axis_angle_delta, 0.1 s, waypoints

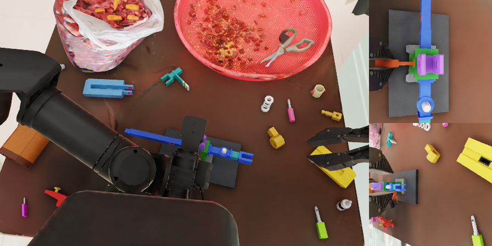R 351 -312 179, 10 69 -71, -99 14 0, 32. L 312 -48 50, 26 -4 -96, -15 -99 0, 13. Camera 73 -45 819, 45 4 -89, 9 -100 0

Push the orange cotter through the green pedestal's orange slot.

right position: 0.1 -0.1 0.0; rotation: -0.79 0.02 -0.61 0.1; gripper: 3.3
left position: 0.8 -0.1 0.0; rotation: 0.56 -0.80 -0.22 0.7; gripper: 0.0
